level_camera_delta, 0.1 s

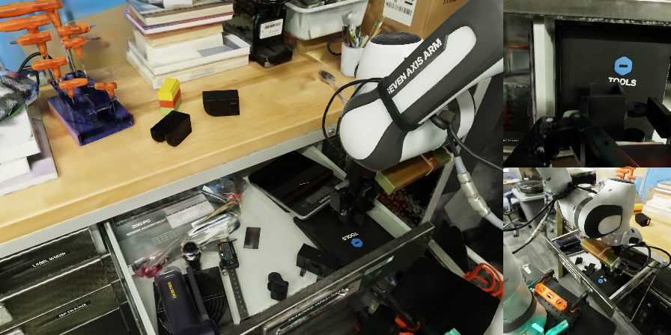R 202 558 533, 1 100 -1, -84 0 -54, 57. Camera 842, 0 64 77, 100 0 0

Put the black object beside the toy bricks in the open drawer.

R502528498502500501460
